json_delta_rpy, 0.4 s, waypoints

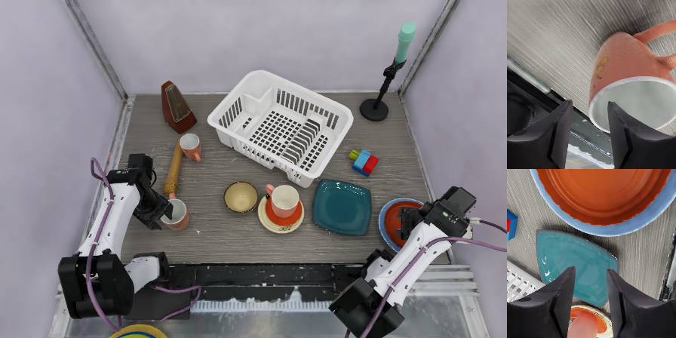R 127 -383 137, 32 -24 -92, -93 11 -35, 33. L 153 301 103, 6 9 -99, 80 -60 0, 36. Camera -168 14 966, 50 2 -87, 0 -100 -2

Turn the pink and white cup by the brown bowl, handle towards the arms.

{"right": {"position": {"x": 0.0, "y": 0.0, "z": -0.1}, "grip": 0.38}, "left": {"position": {"x": 1.0, "y": 1.0, "z": -8.4}, "rotation": {"roll": 0.0, "pitch": -0.8, "yaw": -1.0}, "grip": 0.25}}
